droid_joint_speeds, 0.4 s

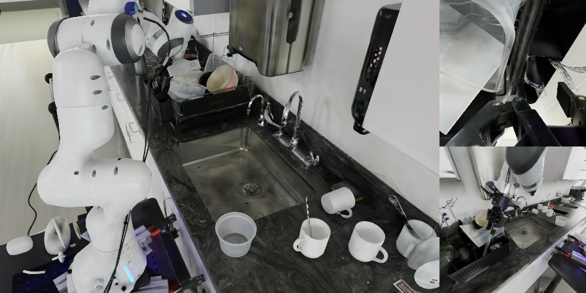R joints 68 17 -16 -102 43 135 -75, 360 626 236, -12 55 -83, -98 -19 1, 37. Camera 22 -614 780, 36 73 -59, 90 -44 0

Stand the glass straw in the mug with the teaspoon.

[0.00, 0.02, 0.02, -0.01, 0.02, 0.03, -0.01, 0.56]
